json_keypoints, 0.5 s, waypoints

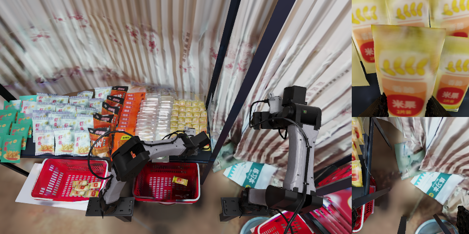R 273 -349 752, 46 1 -89, 1 -100 -1, 94. L 284 -47 495, 49 -4 -87, -11 -99 -2, 34. Camera -154 32 1415, 56 -2 -83, 0 -100 2
{"right": {"points": [216.9, -350.5, 858.4, 272.0, -291.9, 752.7, 273.1, -405.7, 751.5]}, "left": {"points": [224.4, -42.7, 599.0, 280.6, -73.7, 494.2, 286.6, -20.3, 495.3]}}

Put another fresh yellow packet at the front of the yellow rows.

{"right": {"points": [216.7, -350.4, 858.5, 271.9, -291.6, 752.9, 273.0, -405.6, 751.6]}, "left": {"points": [234.5, -40.4, 582.8, 294.1, -66.3, 478.8, 298.4, -16.6, 480.9]}}
